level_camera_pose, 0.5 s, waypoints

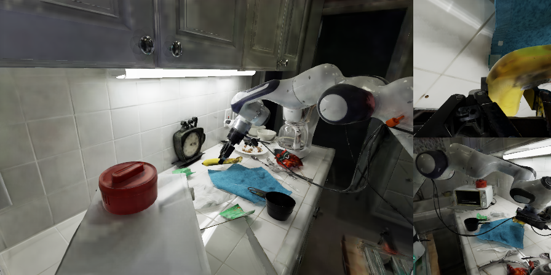R 80 436 877, -50 81 -31, 9 -31 -95, 43. Camera 489, 1 34 94, 100 -4 0
R520609469450581469509469405043

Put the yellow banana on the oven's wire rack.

R520596457446583485493478403042
